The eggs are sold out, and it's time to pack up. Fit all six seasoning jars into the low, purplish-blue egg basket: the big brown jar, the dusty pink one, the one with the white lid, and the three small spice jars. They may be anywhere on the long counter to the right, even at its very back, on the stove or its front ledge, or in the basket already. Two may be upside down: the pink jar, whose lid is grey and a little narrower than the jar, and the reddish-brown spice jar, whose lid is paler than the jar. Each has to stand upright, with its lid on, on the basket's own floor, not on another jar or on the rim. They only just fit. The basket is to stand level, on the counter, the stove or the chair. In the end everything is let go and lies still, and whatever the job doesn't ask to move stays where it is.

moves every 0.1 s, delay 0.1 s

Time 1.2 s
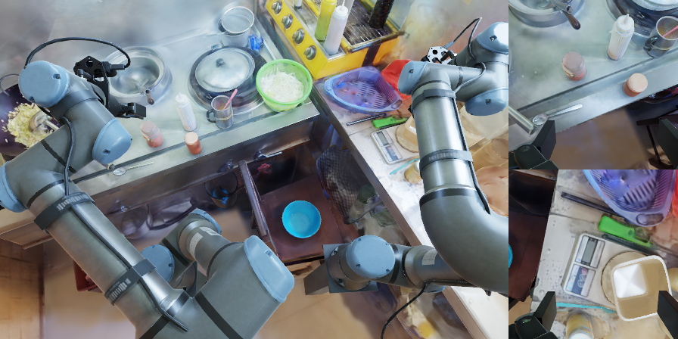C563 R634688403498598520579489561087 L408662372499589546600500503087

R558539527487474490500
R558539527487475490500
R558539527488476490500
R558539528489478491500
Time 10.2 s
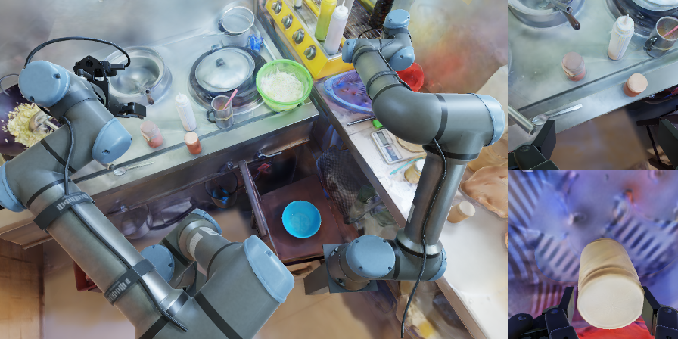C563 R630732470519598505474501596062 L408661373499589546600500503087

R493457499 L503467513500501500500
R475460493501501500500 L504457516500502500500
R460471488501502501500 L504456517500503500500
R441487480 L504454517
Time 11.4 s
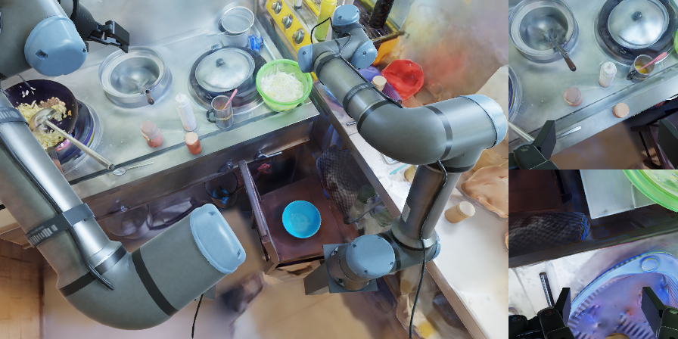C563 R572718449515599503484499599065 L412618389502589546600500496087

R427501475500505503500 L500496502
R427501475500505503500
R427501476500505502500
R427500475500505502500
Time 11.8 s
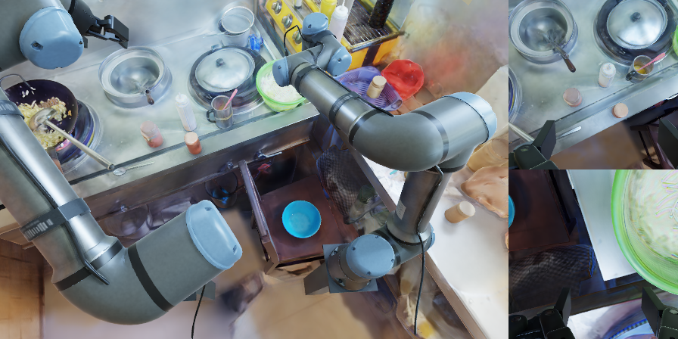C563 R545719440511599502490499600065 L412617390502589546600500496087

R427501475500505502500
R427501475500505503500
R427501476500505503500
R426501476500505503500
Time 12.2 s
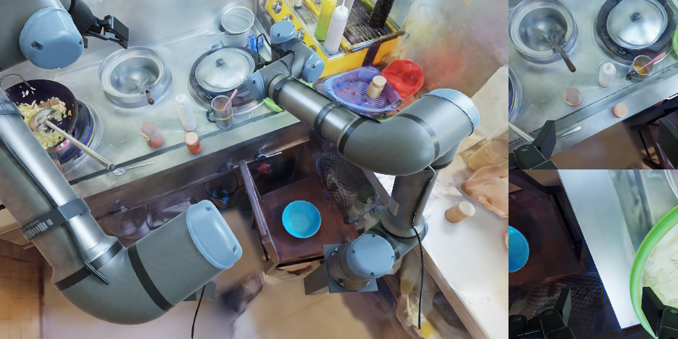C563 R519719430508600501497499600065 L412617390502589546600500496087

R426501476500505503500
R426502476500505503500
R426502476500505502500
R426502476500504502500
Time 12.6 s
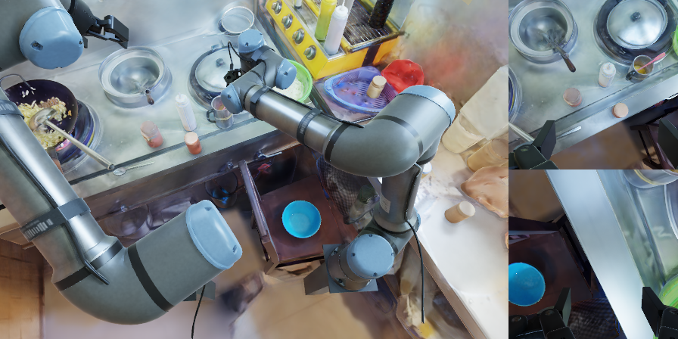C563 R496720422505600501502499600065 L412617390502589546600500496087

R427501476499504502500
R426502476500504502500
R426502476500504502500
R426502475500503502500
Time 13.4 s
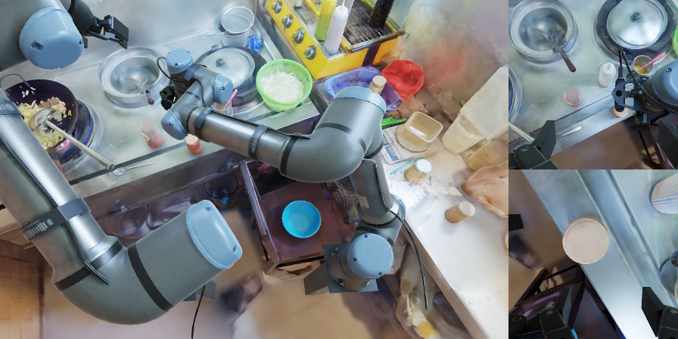C563 R444720404501600500511500599065 L412617390502589546600500496087

R471501491
R488501497
R494500499
hold
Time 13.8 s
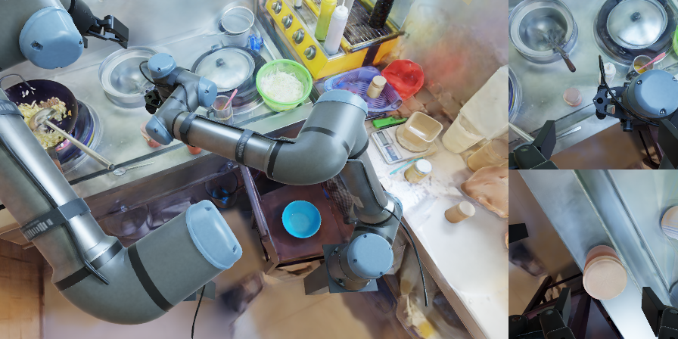C563 R434721401500600500512500599065 L412617390502589546600500496087

hold
R500506500500501500509
R501512501500501500509
R502523501500501500508
R503530502
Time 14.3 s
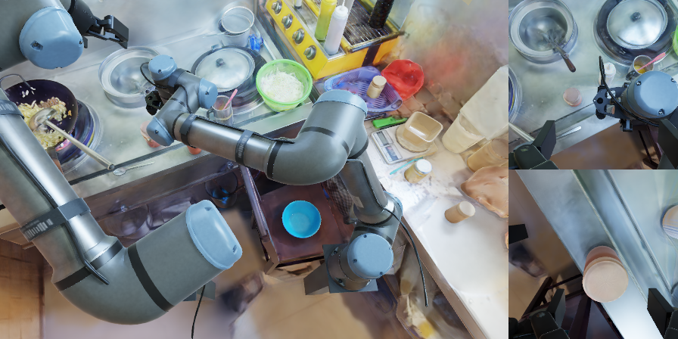C563 R435723401500600500513500599074 L412617390502589546600500496087

R503530501
R502526501
R501520500
R500518501
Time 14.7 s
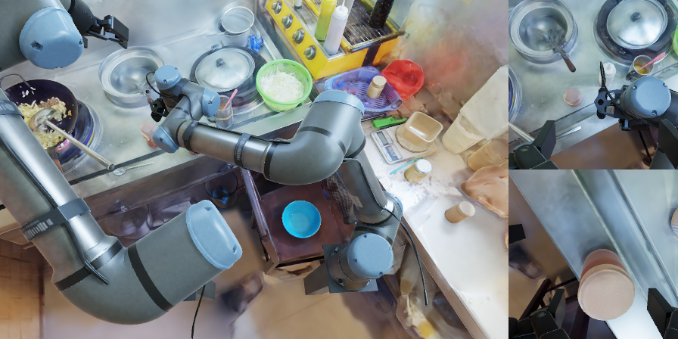C563 R435733401500600500513500599073 L412617390502589546600500496087

R500511501
R500506500
hold
hold
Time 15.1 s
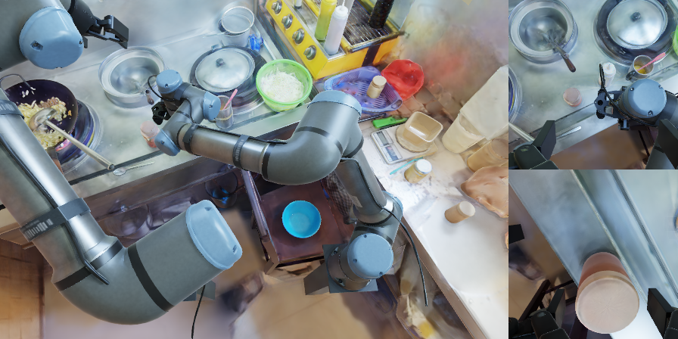C563 R435736401500600500513500599073 L412617390502589546600500496087

hold
hold
R501500500500500500460
R501500500500500500460
R500500500500500500460
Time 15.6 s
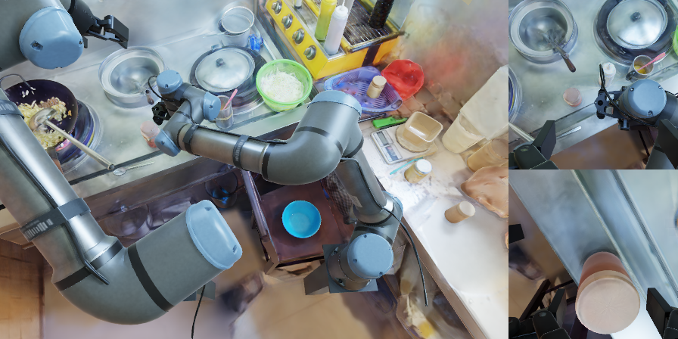C563 R435736401500600500513500599056 L412617390502589546600500496087

R500499501500500500460
R500499501500500500460
R500499501500500500460
R500500500500500500460
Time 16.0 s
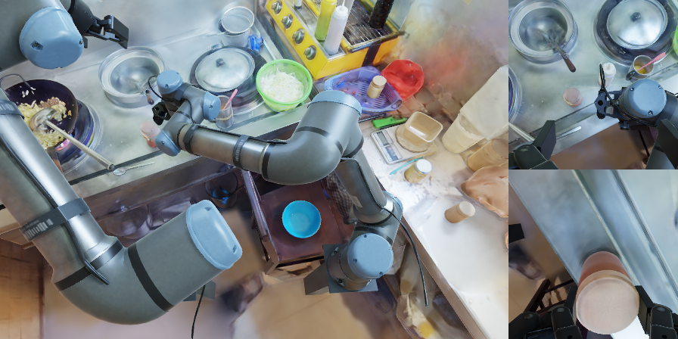C563 R435736401500600500513500599052 L412617390502589546600500496087

hold
R500493500
R500487500
R505470501
R509458501
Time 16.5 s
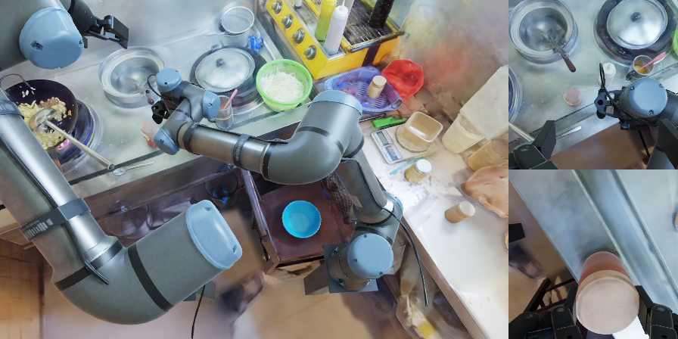C563 R436734401501600500513500599052 L412617390502589546600500496087

R528457503500501501490
R542466505
R563481507500502500490
R569489508500503500490
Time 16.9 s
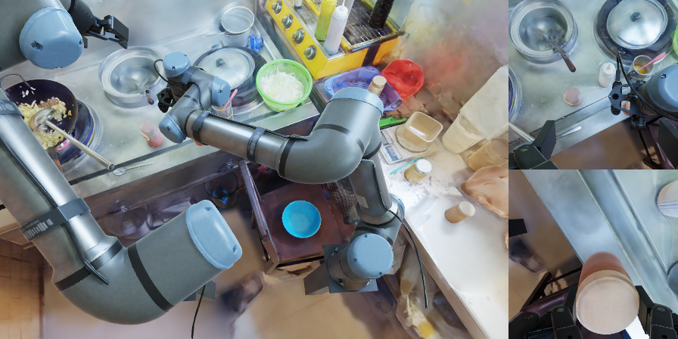C563 R446720403500600500514500599052 L412617390502589546600500496087

R576496508500503500490
R576495508500503500490
R576496507500503500490
R576495508500504500490
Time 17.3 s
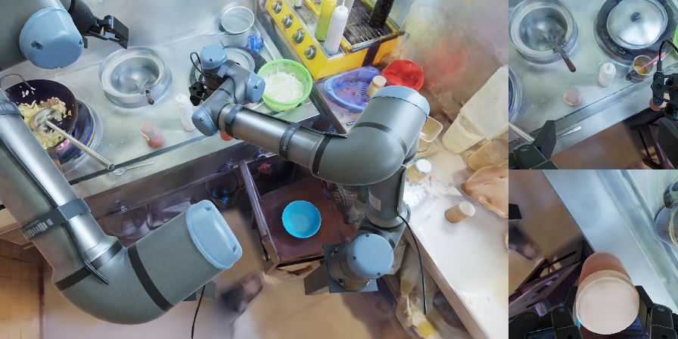C563 R473718406500600500517500598052 L412617390502589546600500496087

R575496510500504500490
R575495512500503500490
R574496515500503500490
R574496517501504500490
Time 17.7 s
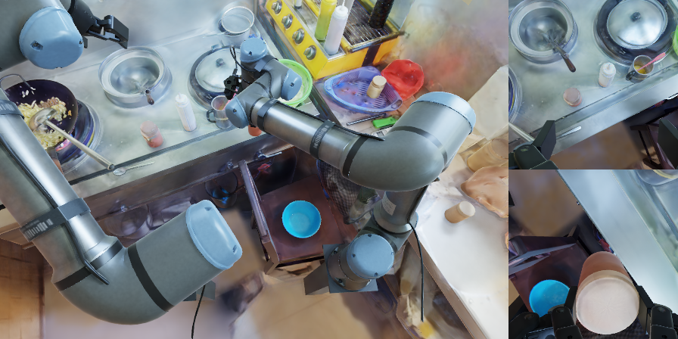C563 R500717410500600500522500598052 L412617390502589546600500496087

R573496520501504500490
R573496522500504500490
R572496526500504500490
R571496528500504500490
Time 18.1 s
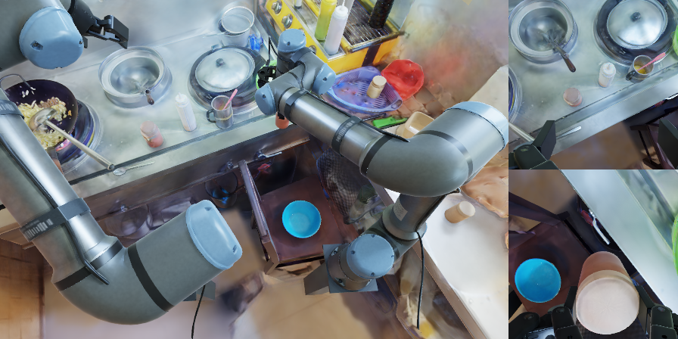C563 R530715420500600500527500596052 L412617390502589546600500496087

R568495532500504500490
R567496535500503500490
R566497537500503500490
R566497539500503500490
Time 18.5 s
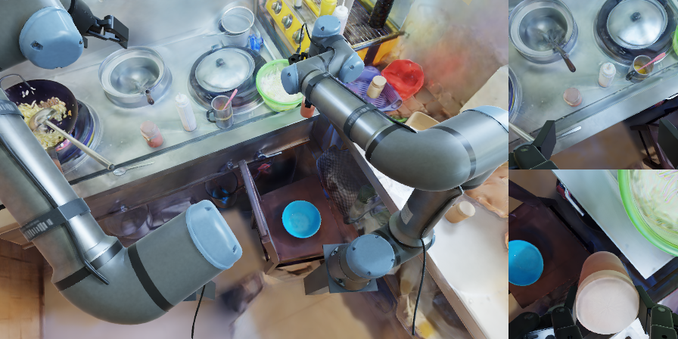C563 R555713432500600500531500595052 L412617390502589546600500496087

R565496540500504500490
R564496540500503500490
R564497539500503500490
R564497540
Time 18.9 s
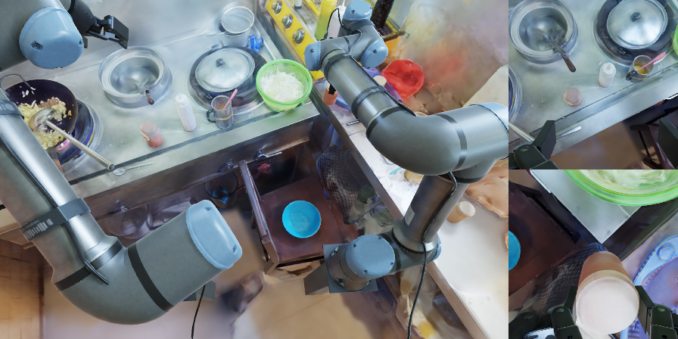C563 R575712446500600500535500594052 L412617390502589546600500496087

R559498536499502500490
R552498533
R536499522500502500490
R524499515
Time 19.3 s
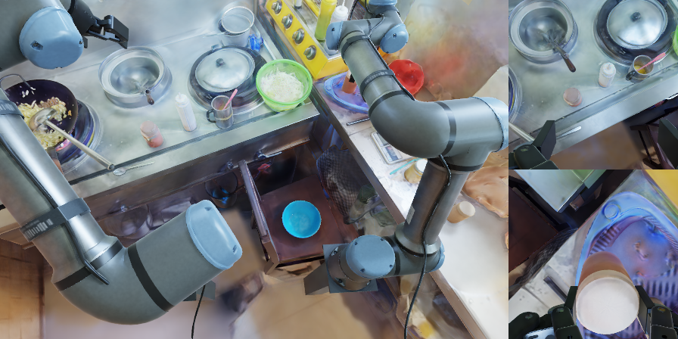C563 R597711460500600500537500593052 L412617390502589546600500496087

R510500506
R505500504
hold
hold
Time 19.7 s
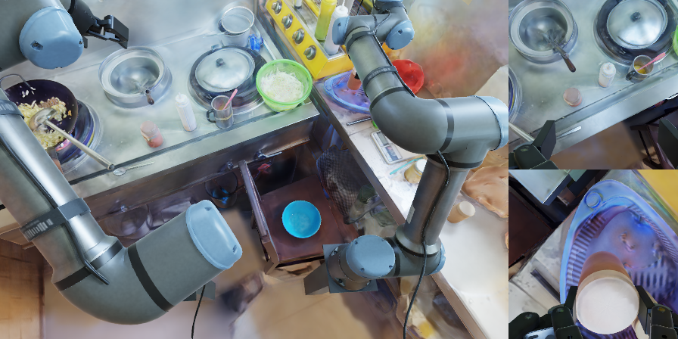C563 R599711462500600500538500593052 L412617390502589546600500496087

hold
R500505500
R500509501
R500513501
R500515501
R500516500
R500517500
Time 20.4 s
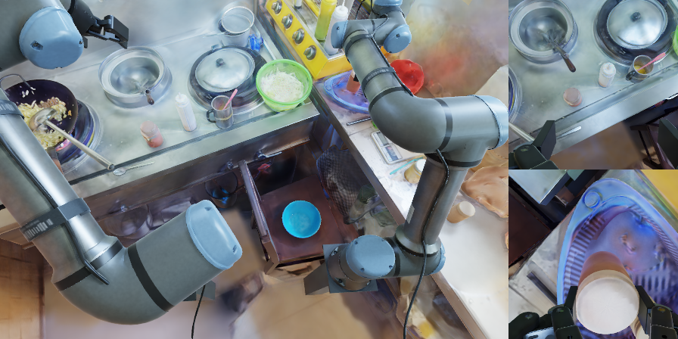C563 R599715462500600500538500593052 L412617390502589546600500496087

R500522499
R500527499
R500530499
R500528500
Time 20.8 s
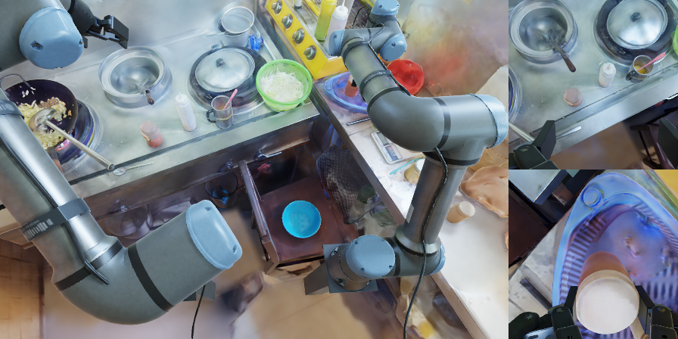C563 R599723462500600500538500593052 L412617390502589546600500496087

R500522500
R500516500
R500510499
R500508499
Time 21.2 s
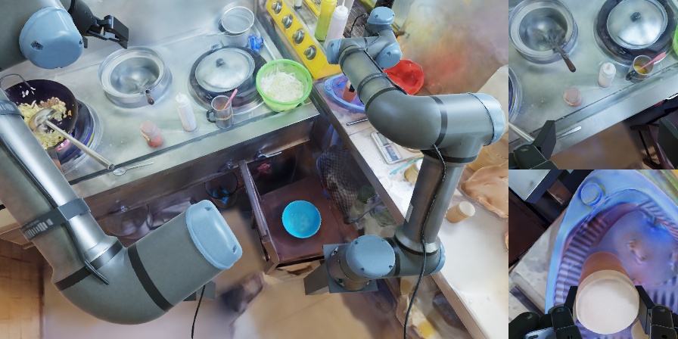C563 R599730462500600500538500593052 L412617390502589546600500496087

R500505499
R500503500
hold
hold
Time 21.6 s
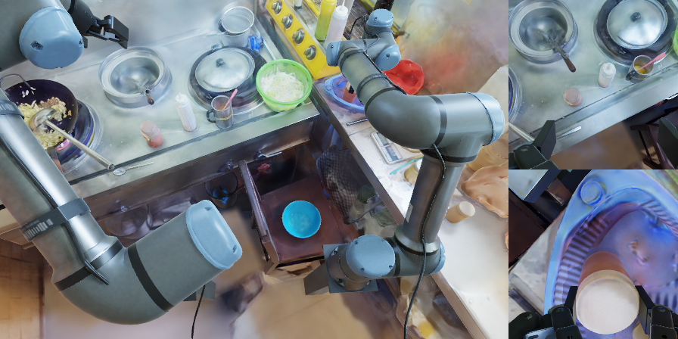C563 R599731462500600500538500593052 L412617390502589546600500496087

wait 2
R500500500499500500514
R500500500499500500505
R500500500500500500505
hold
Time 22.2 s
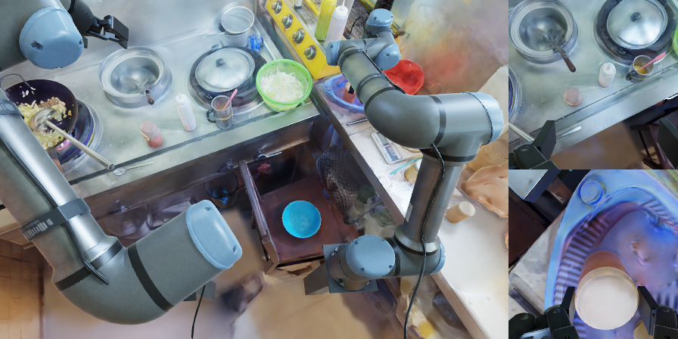C563 R599732462500600499538500593056 L412617390502589546600500496087

hold
hold
hold
hold
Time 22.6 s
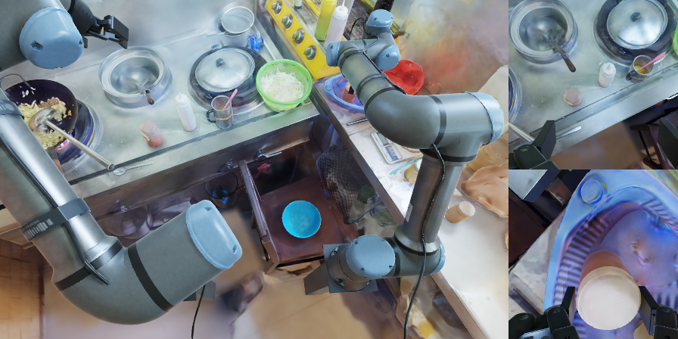C563 R599732462500600500538500593057 L412617390502589546600500496087

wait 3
R500493500500500500506
R500487500500500500506
R502472496500501500506
R503463492500502500500
R511465476500505500500
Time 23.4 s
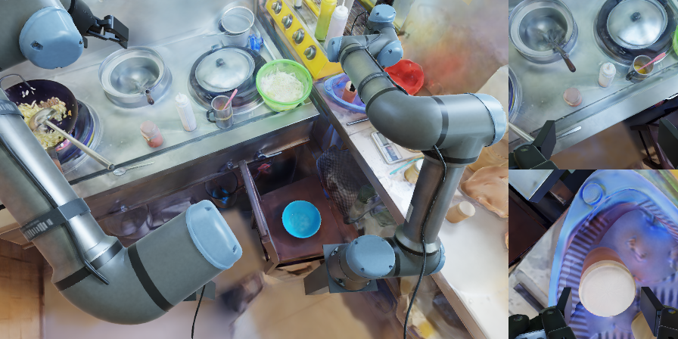C563 R600723461500600500539500592063 L412617390502589546600500496087

R518475463500507500500
R527490445499511500500
R531497438500513500500
R533503432500516500500
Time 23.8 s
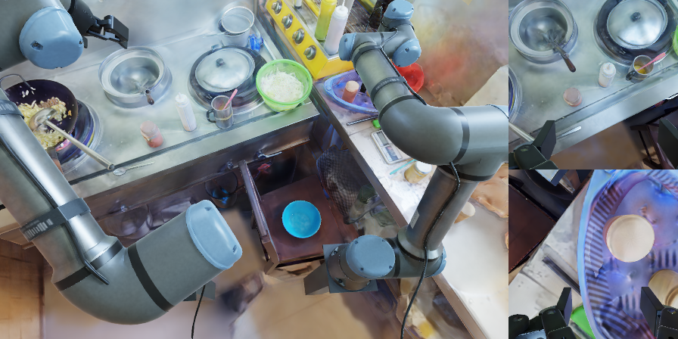C563 R608717444500600500550500587063 L412617390502589546600500496087

R533502432500517500500
R533502433499518500500
R533502433499519500500
R533502433500519500500
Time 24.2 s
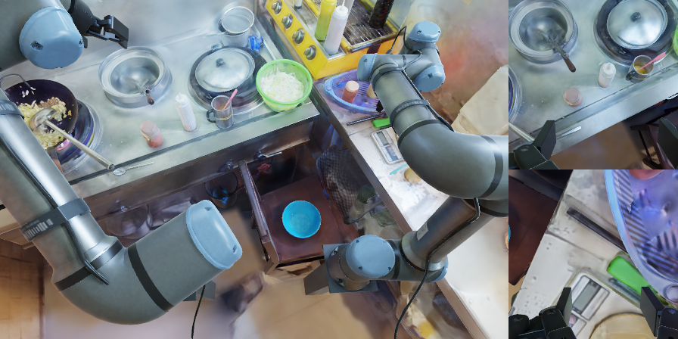C563 R619717423500600500565500576063 L412617390502589546600500496087

R532502432500519500500
R533502432500518500500
R532502432500518500500
R533502433500516500500
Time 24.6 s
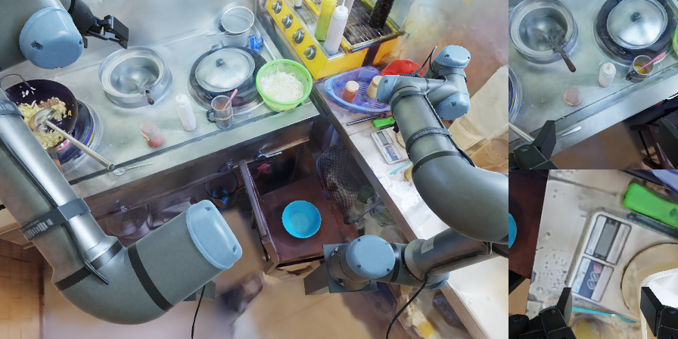C563 R632717399500600500581500558063 L412617390502589546600500496087

R532503433500515500500
R529503440499512500500
R525503446499510501500
R518502463499506501500
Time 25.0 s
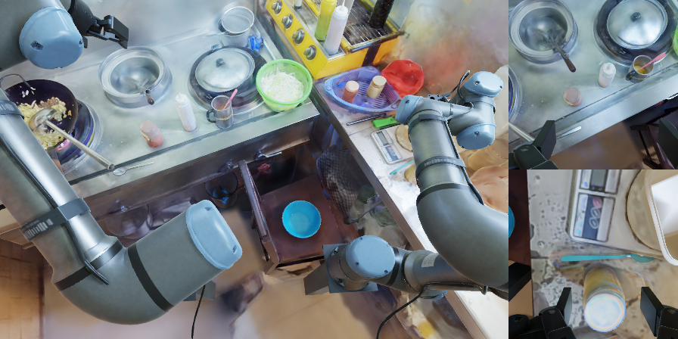C563 R644718376500600500590500543063 L412617390502589546600500496087

R512502474500503500500
R504502488
R502501494
hold
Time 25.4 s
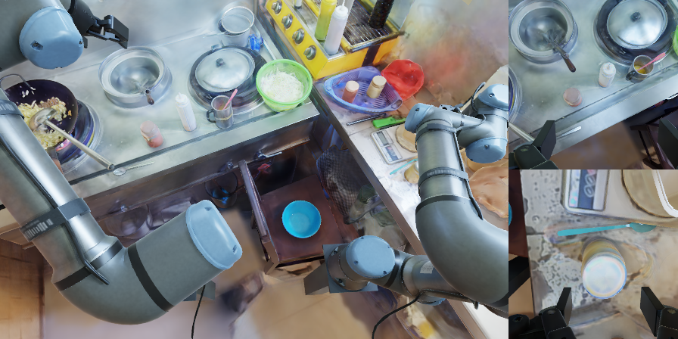C563 R648718368500600500592499539063 L412617390502589546600500496087

hold
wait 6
R500506500500500500513
R500512500500500500513
R500518501500500501512
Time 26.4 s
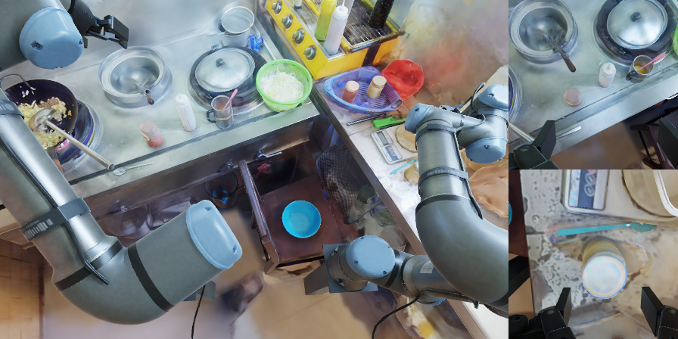C563 R648719368500600500592500539069 L412617390502589546600500496087

R501520501
R500523500
R500526500
R499524500
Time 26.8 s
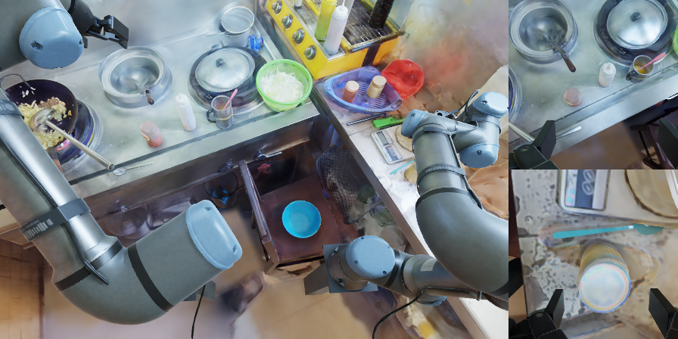C563 R648726368500600500592500539076 L412617390502589546600500496087

R500521500
R500512499
R500506500
hold
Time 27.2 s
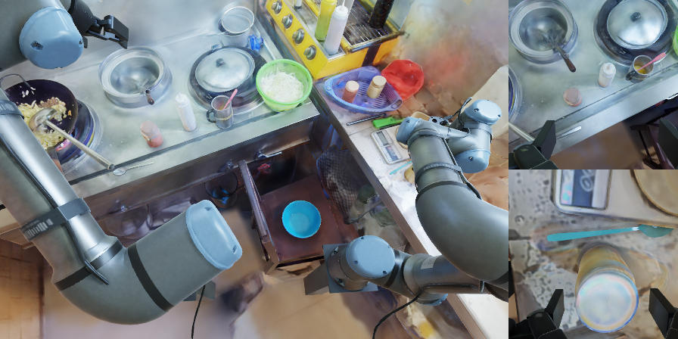C563 R648732368500600500592500539076 L412617390502589546600500496087

hold
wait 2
R499500500500500500460
R499500500500500500460
R499500500500500500460
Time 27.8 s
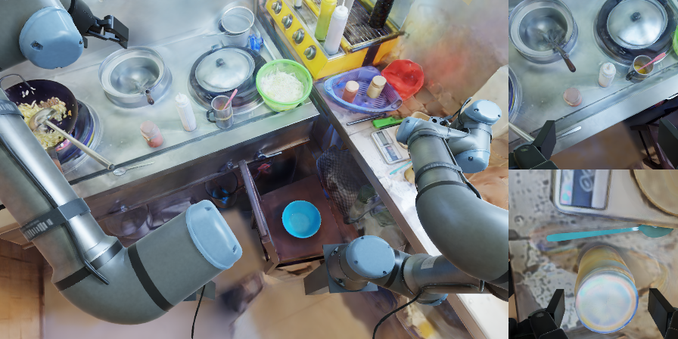C563 R648733368500600500592501539066 L412617390502589546600500496087

R500500500500500500460
R500500499500500500460
R500500499500500500460
R500494500500500500460
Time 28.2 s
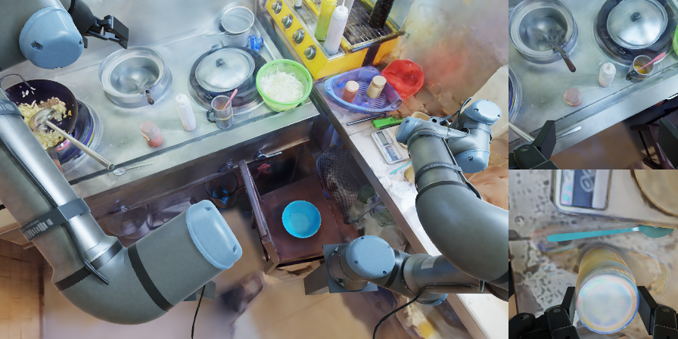C563 R648733368500600500592500539056 L412617390502589546600500496087

R500488500
R500470501500501500490
R500458502
R500443508501503499490
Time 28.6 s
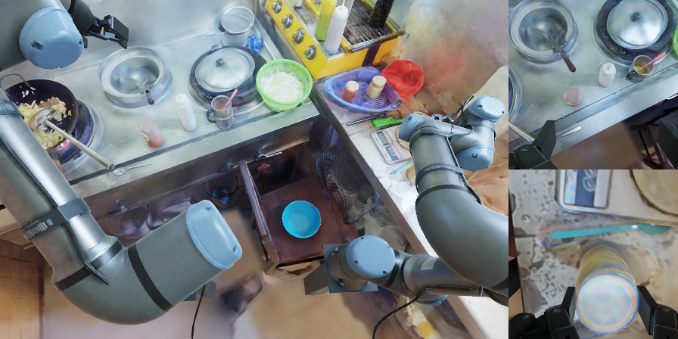C563 R648727368499600499592501539056 L412617390502589546600500496087

R499439512501504499490
R497440521500506499490
R496447527500506500490
R495457537500506500490
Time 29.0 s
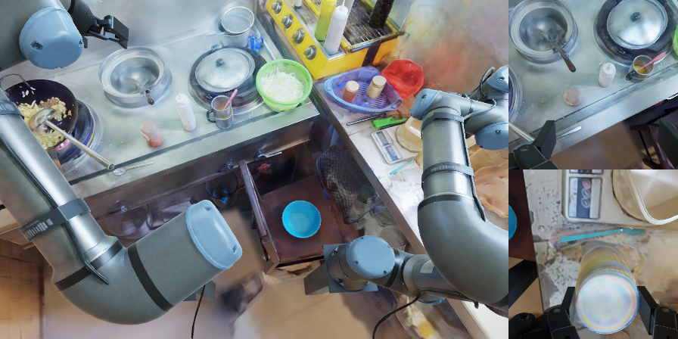C563 R647706373500600500594500534056 L412617390502589546600500496087

R494464543500506500490
R492474550500506500490
R492480554500507500490
R491490561500508500490
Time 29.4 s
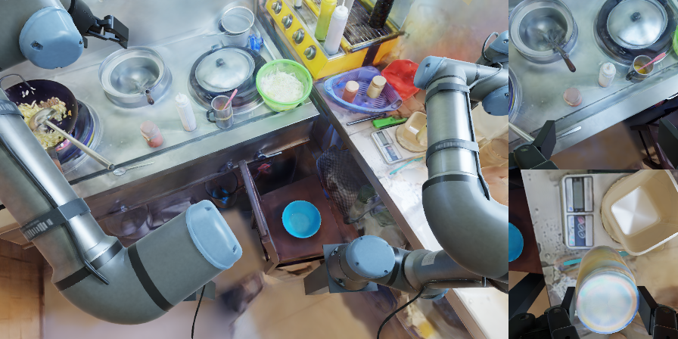C563 R644693391500600500597500525056 L412617390502589546600500496087

R490495567500508500490
R489501571500508500490
R489503572500509500490
R489506572500509500490
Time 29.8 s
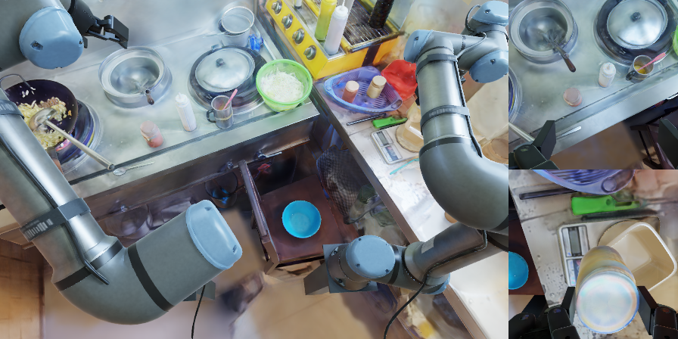C563 R640692416500600500599500515056 L412617390502589546600500496087

R489507572500508500490
R489511571500507500490
R489514571500507500490
R490520559500506500490
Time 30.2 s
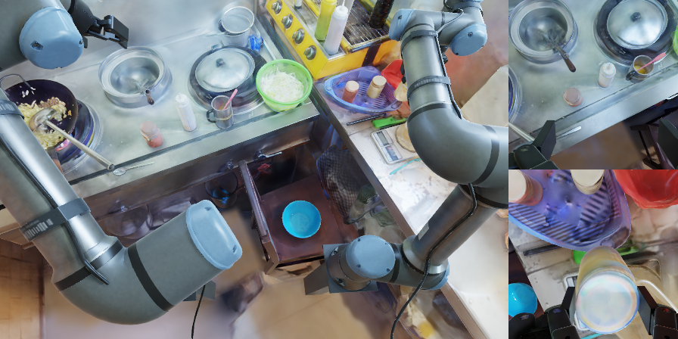C563 R635696441500600500600500505056 L412617390502589546600500496087

R492523549500504500490
R496523527
R498519515
R500511502
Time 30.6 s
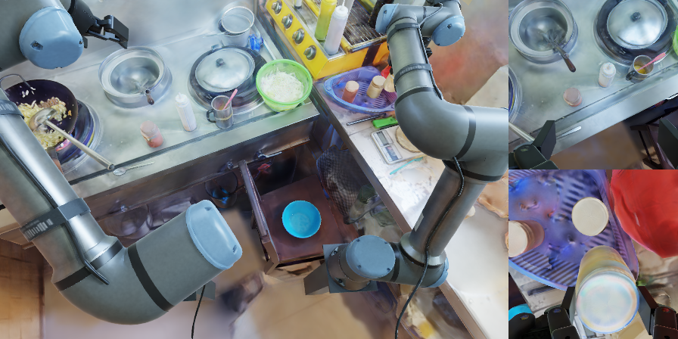C563 R633703454500600500600500501056 L412617390502589546600500496087

R500506501
hold
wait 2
R500505500501501500490
R500509500
